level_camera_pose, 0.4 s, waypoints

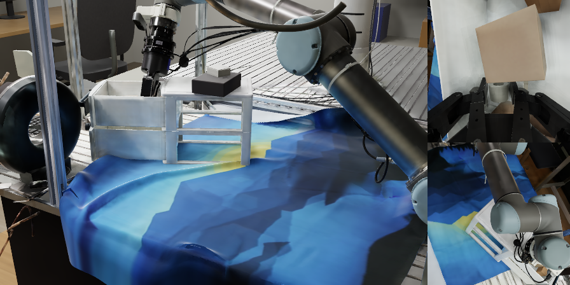R -181 438 1287, -18 88 -44, 3 45 89, 37. Camera 564, 0 37 93, 100 -1 0
R455610572482588456503545589037

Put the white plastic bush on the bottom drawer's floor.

R455610572483588455504546589000
